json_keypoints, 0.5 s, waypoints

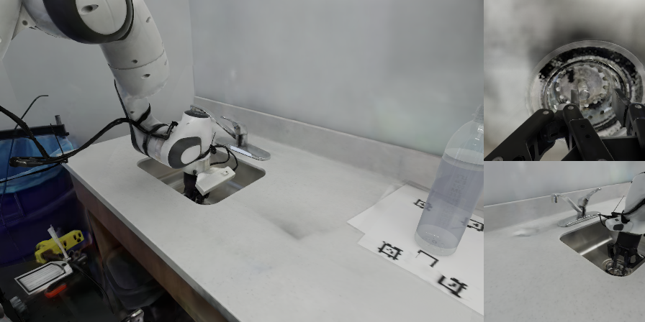R 552 118 -147, -2 13 -99, -100 -1 2, 34. Camera 78 -481 404, 69 57 -44, 64 -77 0
{"arm": {"points": [554.2, 102.8, -28.4, 579.0, 118.3, -147.9, 525.3, 118.0, -147.0]}}

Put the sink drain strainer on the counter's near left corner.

{"arm": {"points": [563.4, 101.2, -40.9, 571.8, 117.1, -160.0, 551.8, 117.0, -159.7]}}
